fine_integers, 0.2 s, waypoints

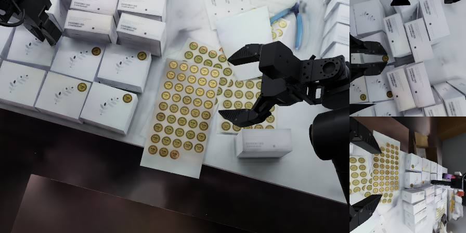R 512 -14 105, -6 70 -71, 100 8 0, 108. L 540 395 61, 0 0 -100, -18 -98 0, 20. Camera 232 6 895, 24 7 -97, 27 -96 0
51238,-1374,10457,-16775,-18214,-6896,10780,53976,39492,6054,-31257,2813,-16,1958

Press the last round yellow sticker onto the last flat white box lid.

51249,-1388,10466,-16775,-18215,-6891,10780,53985,39490,6041,-31263,2805,-18,1627
